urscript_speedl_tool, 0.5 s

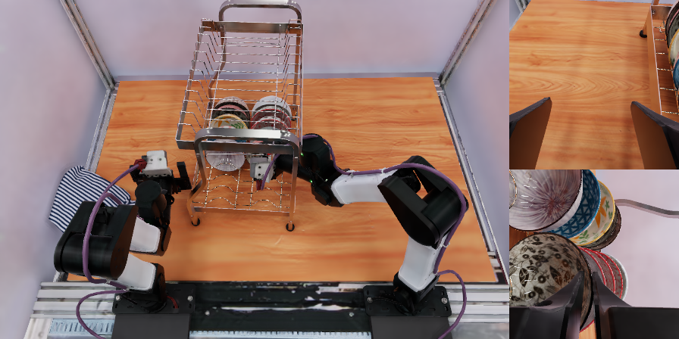R 3 815 568, -79 22 57, 5 -90 43, 7. L -266 862 525, -8 12 99, 100 1 8, 87. Camera 962, -2 86 51, 100 3 0

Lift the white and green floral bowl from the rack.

speedl(in_tool([0.029, -0.006, -0.018, -0.24, 0.09, -0.44]), a=5) # right
rq_move(255) # right
speedl(in_tool([0.000, 0.000, 0.000, 0.00, 0.00, 0.00]), a=5) # left
rq_move(0) # left
